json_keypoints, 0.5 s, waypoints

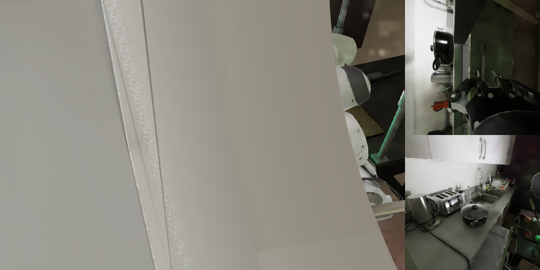R 211 337 -77, 86 -39 -32, -34 2 -94, 37. Camera 782 1022 1162, -24 -67 -70, -94 33 0
{"arm": {"points": [107.2, 383.6, -38.6, 220.6, 336.5, -50.4, 201.3, 337.5, -103.6]}}

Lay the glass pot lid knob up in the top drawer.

{"arm": {"points": [82.4, 392.3, 30.8, 199.4, 355.0, 19.4, 177.4, 345.7, -32.6]}}
